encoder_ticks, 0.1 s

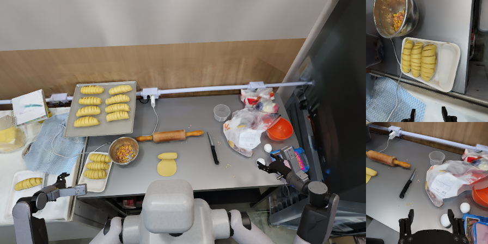R joints -64 46 106 -123 48 59 71, 259 -421 228, 75 33 -57, 41 -91 1, 70. L joints 78 46 -98 -119 -6 -13 -76, 245 522 123, 56 2 -83, -83 -4 -56, 56. Camera -97 -18 1144, 54 -3 -84, -6 -100 0
1320,2567,3251,654,2599,2720,2856,70,2938,2573,929,693,1979,1901,1179,56

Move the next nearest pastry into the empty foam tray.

1320,2567,3251,654,2599,2720,2856,70,2955,2597,945,605,1982,1963,1189,55
